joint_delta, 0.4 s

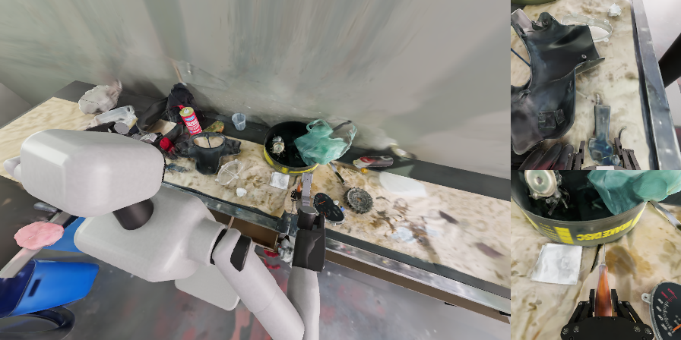R joints -46 49 33 -120 54 41 3, 380 -403 74, 71 8 -69, 11 -99 0, 25. L joints -46 85 70 -83 -35 -12 -69, 342 376 60, 7 -59 -81, -99 -11 0, 49. Camera -21 -293 850, 50 16 -85, 31 -95 0

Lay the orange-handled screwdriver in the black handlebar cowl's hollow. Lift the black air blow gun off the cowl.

R500500500500500500500475 L508463509527515466497501
